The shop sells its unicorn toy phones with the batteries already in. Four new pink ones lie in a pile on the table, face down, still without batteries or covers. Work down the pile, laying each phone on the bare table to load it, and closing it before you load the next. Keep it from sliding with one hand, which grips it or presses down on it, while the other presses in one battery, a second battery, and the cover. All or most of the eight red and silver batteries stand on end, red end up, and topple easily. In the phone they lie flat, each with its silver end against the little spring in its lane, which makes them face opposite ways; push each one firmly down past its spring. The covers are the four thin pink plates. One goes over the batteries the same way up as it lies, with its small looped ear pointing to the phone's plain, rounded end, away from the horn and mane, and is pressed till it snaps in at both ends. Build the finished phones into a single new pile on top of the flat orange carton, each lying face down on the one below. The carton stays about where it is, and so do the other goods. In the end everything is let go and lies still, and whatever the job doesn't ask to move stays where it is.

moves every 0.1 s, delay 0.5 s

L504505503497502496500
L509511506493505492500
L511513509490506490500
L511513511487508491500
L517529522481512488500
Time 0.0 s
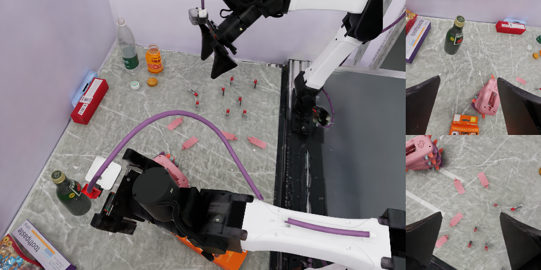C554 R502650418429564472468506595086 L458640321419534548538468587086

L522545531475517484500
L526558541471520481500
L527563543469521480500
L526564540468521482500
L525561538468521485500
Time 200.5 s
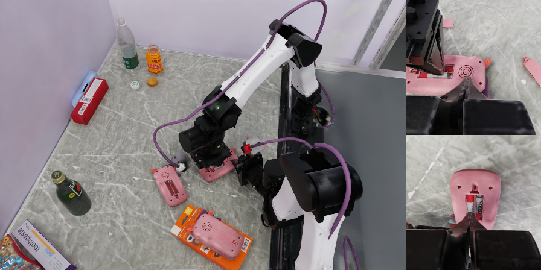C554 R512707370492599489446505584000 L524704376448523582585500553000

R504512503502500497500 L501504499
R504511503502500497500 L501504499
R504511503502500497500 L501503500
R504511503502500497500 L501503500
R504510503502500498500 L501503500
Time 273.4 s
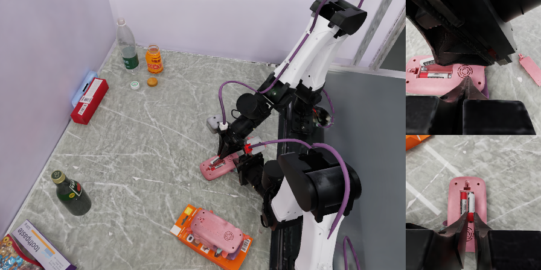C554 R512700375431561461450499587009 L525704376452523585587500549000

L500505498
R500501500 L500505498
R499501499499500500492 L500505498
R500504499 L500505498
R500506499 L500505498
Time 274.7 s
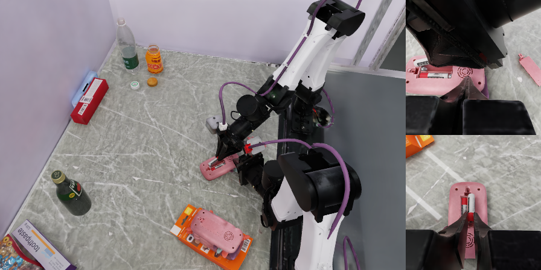C554 R511701374429559461451499587009 L525704376452523585587500549000

R501503502 L500505498
R501503502 L500505498
R501502501 L500505498
L500505498
L500505498
L500505498
L500505498
L500505498
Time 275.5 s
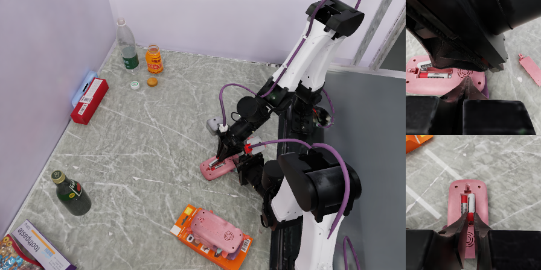C554 R511702374429559461451499587009 L525704376452523585587500549000

L500505498
R500500500500500500514 L500505498
R500500500500500500508 L500505498
R500500500500500500506 L500505498
L500505498
L500505498
L500505498
L500505498
R505507505504500494500 L500505498
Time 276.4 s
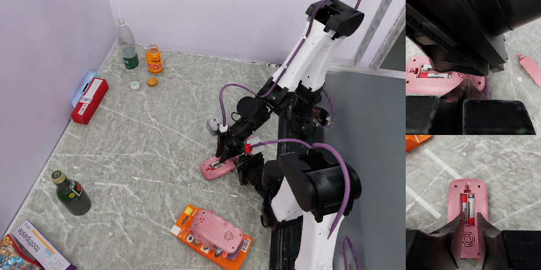C554 R511702374430559461451499587018 L525704376452523585587500549000

R511515510507500488500 L500505498
R514517511512500480500 L500505498
R514514509514499475500 L500505498
R512510507516499471500 L500505498
R514509509517499469500 L500505498
R514508510517500468500 L500505498
R516506511517500467500 L500505498
R516504510517500466500 L500505498
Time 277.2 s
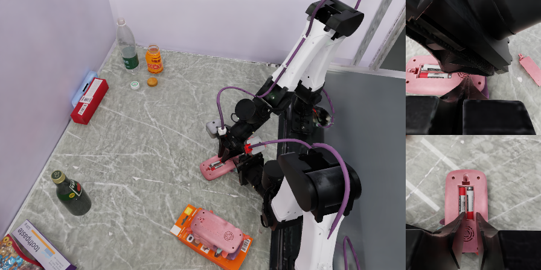C554 R513705375433565464451498587017 L525704376452523585587500549000

R515501510517500466500 L500505498
R513499508516500469500 L500505498
R512498508514500471500 L500505498
R510498507511500476500 L500505498
R507497505509500480500 L500505498
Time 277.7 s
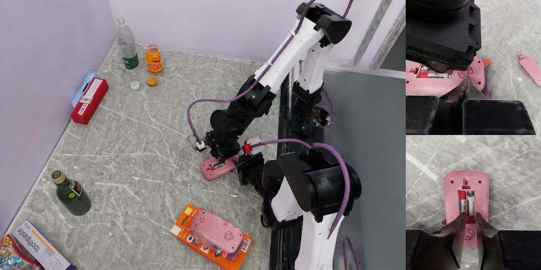C554 R511706374457588478450497587017 L525704376452523585587500549000

R505497504506500486500 L500505498
R502496501503500490500 L500505498
R505496503501500492500 L500505498
R506495504501500493500 L500505498
R507495506500500494500 L500505498
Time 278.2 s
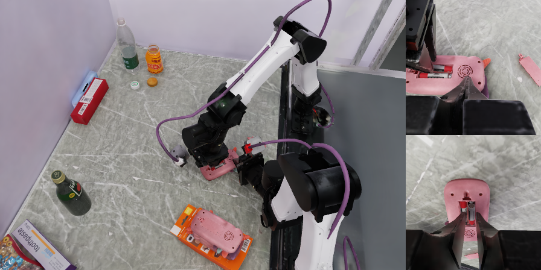C554 R508706372481598492450497587017 L525704376452523585587500549000

R507495506500500494500 L500505498
R507496505500500494500 L500505498
R507496505500500495500 L500505498
R506496504501499495500 L500505498
R505498503501499497500 L500505498
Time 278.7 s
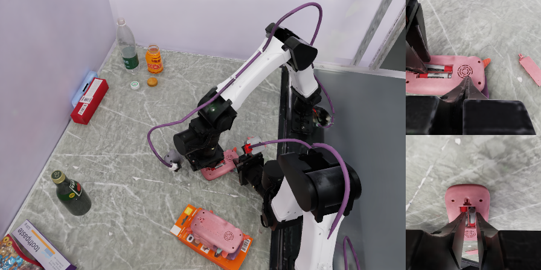C554 R507706371486599495450497587017 L525704376452523585587500549000

R503498502 L500505498
R502500501 L500505498
L500505498
L500505498
L500505498
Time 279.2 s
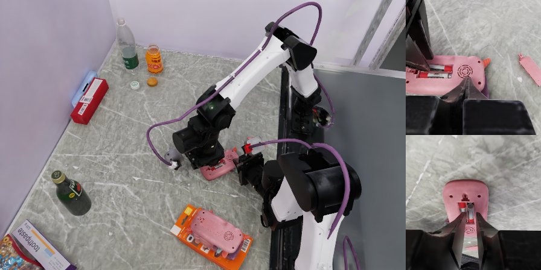C554 R508705372490599496451499587017 L525704376452523585587500549000

L500505498
R499502499499500501484 L500505498
R498502498499500501484 L500505498
R497506497499500501491 L500505498
R497510497 L500505498
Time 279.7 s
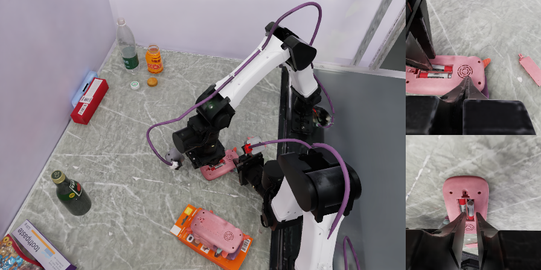C554 R508705373491600496450499587017 L525704376452523585587500549000

R498512498 L500505498
R499514499 L500505498
R502514501 L500505498
R504514502 L500505498
R505514503 L500505498
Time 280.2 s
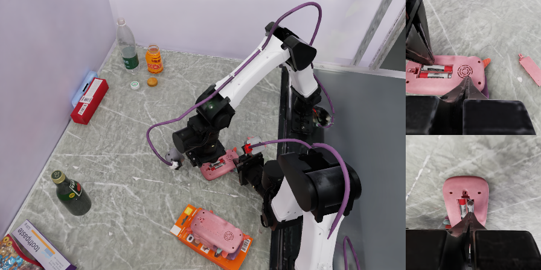C554 R508705373491600496450499587000 L525704376452523585587500549000

R506513504 L500505498
R505511503 L500505498
R506511504501500499500 L500505498
R506511504 L500505498
R506511504 L500505498
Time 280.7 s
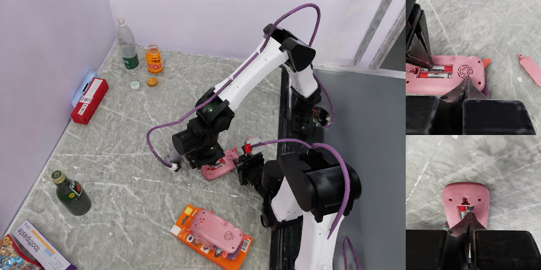C554 R508708372490599496450499587000 L525704376452523585587500549000

R506511503 L500505498
R506511503 L500505498
R506511503 L500505498
R506511503 L500505498
R506511503 L500505498
R506511503 L500505498
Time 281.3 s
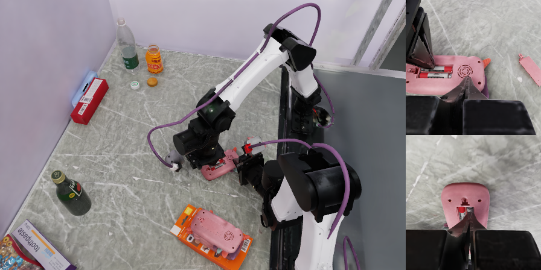C554 R508708372489599495450499587000 L525704376452523585587500549000

R506511503 L500505498
R506511503 L500505498
R506511503 L500505498
R506511503 L500505498
R506511503 L500505498
R509507505502500497500 L500505498
R512503507503500495500 L500505498
R512493508503500495500 L500505498
R512483508503500495500 L500505498
R508476507501503498500 L500505498
R503470504499507502500 L500505498
R501468508496521509500 L500505498
R503467514493534515500 L500505498
R517470529493545517500 L500505498
R525476540495552518500 L500505498
R536482541497556518500 L500505498
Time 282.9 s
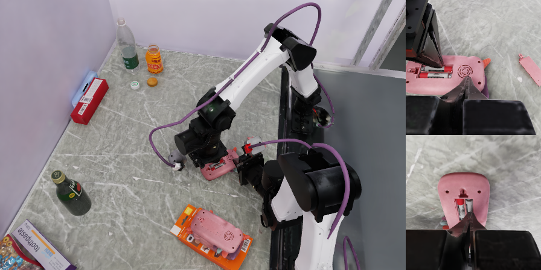C554 R511707374494600498450499587000 L525704376452523585587500549000

R543487539499557518500 L500505498
R547493530500554519500 L500505498
R547497523500550519500 L500505498
R538506513500536515500 L500505498
R528513512501525511500 L500505498
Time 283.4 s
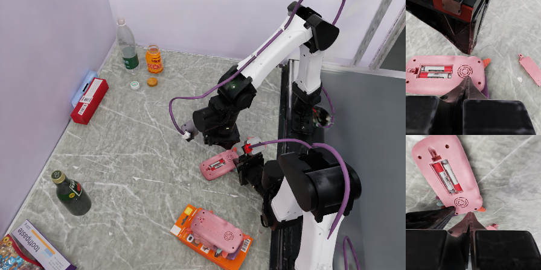C554 R521700384483599499487499599000 L525704376452523585587500549000

R516518511502516507500 L500505498
R510519511503511506500 L500505498
R503512507502507506500 L500505498
R500506505502504506500 L500505498
R496500503502503506500 L500505498
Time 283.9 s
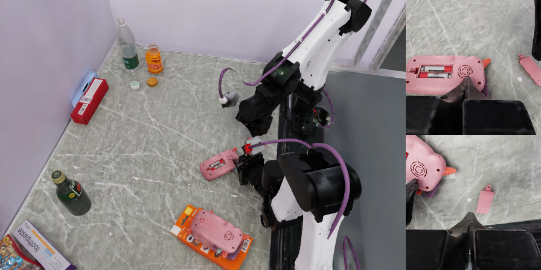C554 R541699393471595511537501593000 L525704376452523585587500549000

R496499503502502505500 L500505498
R495498503502502505500 L500505498
R495498504502502505500 L500505498
R496498504502502505500 L500505498
R496498503502502505500 L500505498
